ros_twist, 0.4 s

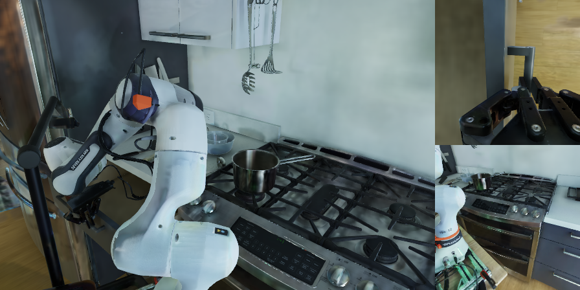R 546 135 -69, 4 -14 -99, -35 93 -15, 13. Camera -466 156 645, 80 -44 -41, -48 -88 0

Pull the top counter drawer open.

twist: {linear: {x: 0.008, y: -0.036, z: 0.028}, angular: {x: -0.08, y: -0.03, z: -0.01}}
gripper: {position: 0.028}
